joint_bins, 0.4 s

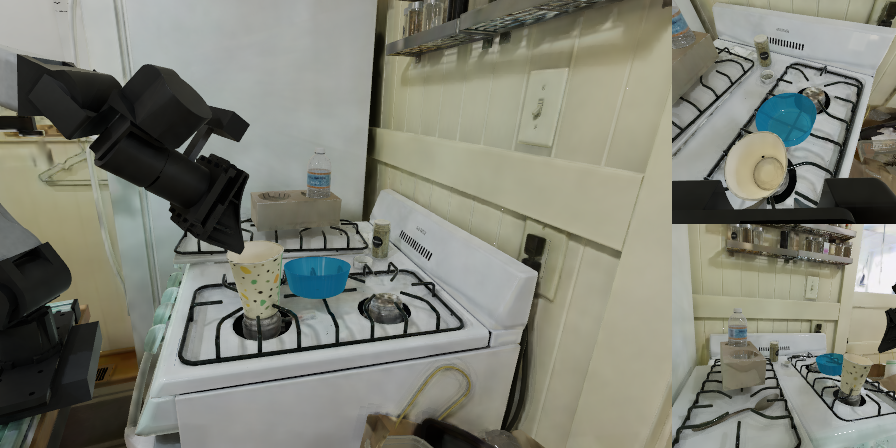R joints -32 59 45 -35 -39 -30, 261 -58 176, 77 26 -58, 27 -96 -7, 26. Camera 175 -539 367, 44 84 -31, 89 -45 4

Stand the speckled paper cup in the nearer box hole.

139 140 127 155 139 148 92
